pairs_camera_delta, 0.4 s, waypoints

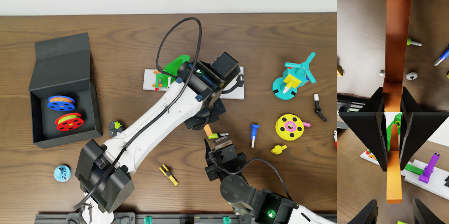R 118 74 747, -31 -74 60, 92 -40 -2, 33. L 94 21 759, 16 33 93, 91 -40 -1, 14. Camera 915, -2 -33 -94

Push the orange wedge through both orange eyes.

R: position x=-6 y=-13 z=+12 rotation rx=-0.1 ry=+0.0 rz=-0.3 grip=+1 | L: position x=+0 y=+0 z=-1 rotation rx=+0.1 ry=+0.1 rz=+0.0 grip=-14
